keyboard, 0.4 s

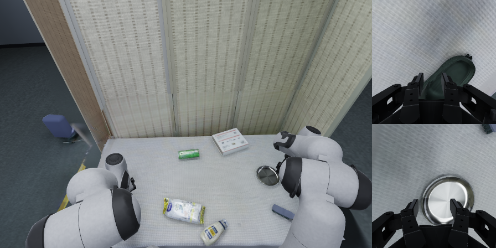R 530 1013 609, -15 99 -5, -91 -16 -37, 52. L -369 985 473, -15 99 3, -79 -10 -60, 30. Camera 1106, -2 71 70, 100 3 0

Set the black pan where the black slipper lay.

R> d2 f1 w12 e2 x1 L> d7 f1 s1 k1 q2 l1 x1
